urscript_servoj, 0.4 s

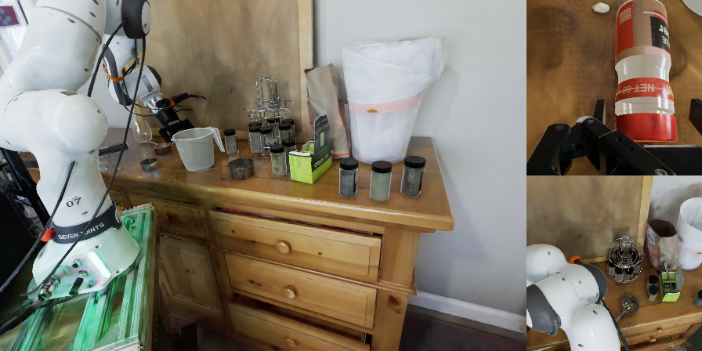R joints 53 40 29 -98 -47 98 -27, 245 512 27, 38 -48 -79, -78 -63 0, 78. Camera 238 -591 373, 24 86 -44, 94 -32 -11
servoj([0.9182, 0.6949, 0.4997, -1.7120, -0.8161, 1.7159, -0.4646])
rq_move(26)

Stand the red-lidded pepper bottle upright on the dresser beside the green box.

servoj([0.9286, 0.7085, 0.4978, -1.6837, -0.8148, 1.7037, -0.4678])
rq_move(27)
